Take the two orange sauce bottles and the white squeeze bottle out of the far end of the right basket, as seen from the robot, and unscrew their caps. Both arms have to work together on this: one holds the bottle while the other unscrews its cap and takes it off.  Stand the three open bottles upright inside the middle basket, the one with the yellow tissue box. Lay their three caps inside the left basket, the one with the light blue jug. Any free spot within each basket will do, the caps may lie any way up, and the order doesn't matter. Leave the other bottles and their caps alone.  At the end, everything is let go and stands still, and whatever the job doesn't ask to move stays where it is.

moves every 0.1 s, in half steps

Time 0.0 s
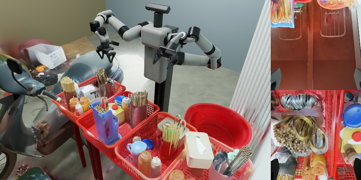C534 R454653565502600501574499433090e450603649 L538626493447562441574500433089e627639537

R502500496497504497500e500510503
R499502487489516491500e501538513
R503502476480530480500e503574524
R502500469473540470500e510606529
R502500472471548459500e520626528
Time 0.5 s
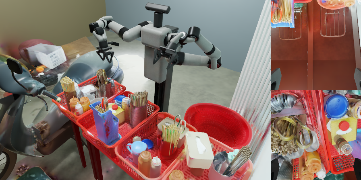C534 R455652560516597484556477420090e452617652 L538626493447562441574500433089e627639537

R492492470470552460500e531636523
R490490477473550457500e540628515
R491498487478544458500e545614508
R492500494484536464500e541590504
R493500498490522477500e528556502
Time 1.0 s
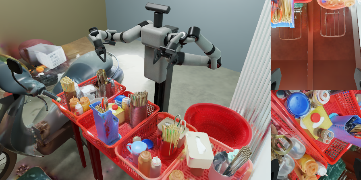C534 R452650555533583455513449415090e460644655 L538626493447562441574500433089e627639537

R496502501496508490500e514524501
R500504503
R498504504
R498506504
R500506503
